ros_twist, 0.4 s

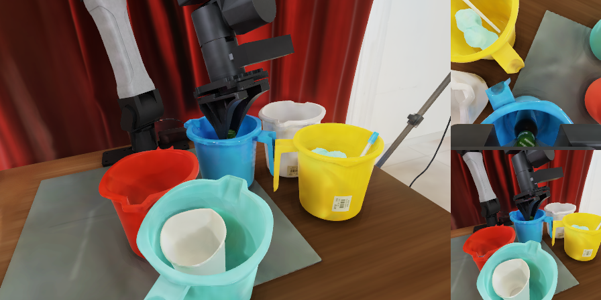R 208 141 104, 30 13 -95, 40 -92 0, 19. Camera 654 5 310, -86 25 -45, 31 95 -7

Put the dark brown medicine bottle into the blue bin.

twist: {linear: {x: -0.001, y: 0.000, z: -0.007}, angular: {x: 0.00, y: 0.00, z: 0.00}}
gripper: {position: 0.000}
